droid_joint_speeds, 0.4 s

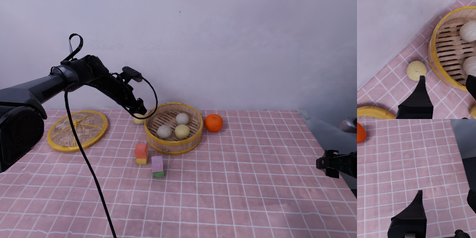R joints -10 56 -35 -1 40 0, 242 -349 163, 55 -12 -82, -20 -98 1, 70. L joints -5 124 -107 -27 54 52, 523 166 119, 37 -38 -85, -72 -69 0, 66. Camera 13 26 522, 74 -1 -67, -1 -100 0

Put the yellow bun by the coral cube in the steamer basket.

[0.00, 0.00, 0.00, 0.00, 0.00, 0.00, 0.30, 0.23, 0.22, 0.02, -0.42, -0.06, 0.62, 0.33]
